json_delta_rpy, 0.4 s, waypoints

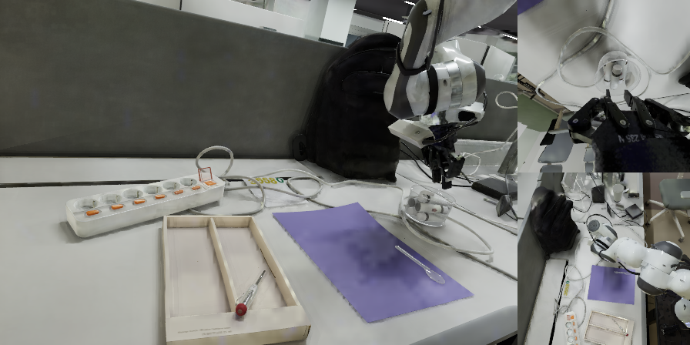R 530 -487 112, -15 -38 -91, 94 -35 -1, 38. Camera 78 330 350, 80 -48 -36, -45 -88 18

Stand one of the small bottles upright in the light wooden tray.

{"arm": {"position": {"x": 1.1, "y": 5.6, "z": -46.3}, "rotation": {"roll": 2.1, "pitch": -1.2, "yaw": -0.7}}}
